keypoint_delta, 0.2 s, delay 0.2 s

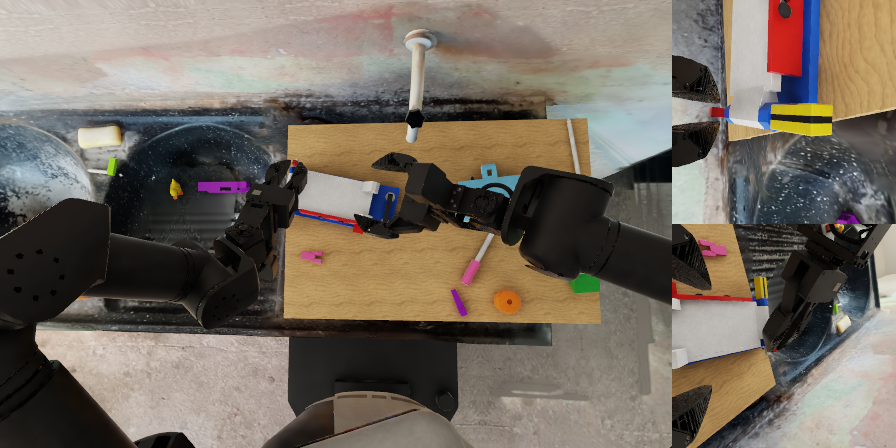R -19 743 152, -77 58 28, 34 0 94, 91. L -157 800 218, 16 68 72, -98 1 21, 17. Camera 890, -9 99 12, 100 9 0

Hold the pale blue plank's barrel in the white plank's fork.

R500500500498500496502500504 L501490499495499502503499500
